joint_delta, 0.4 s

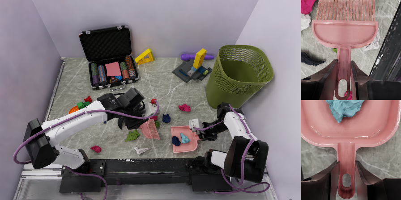R joints -14 68 34 -64 -29 -107, 143 -285 50, 0 50 -87, 100 2 0, 26. L joints -54 80 68 -51 10 18, 164 46 167, 12 -47 -87, -96 -26 1, 22. Camera -180 9 947, 52 -3 -85, -2 -100 3

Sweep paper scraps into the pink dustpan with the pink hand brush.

R499500500500500499474 L505480494491501506478
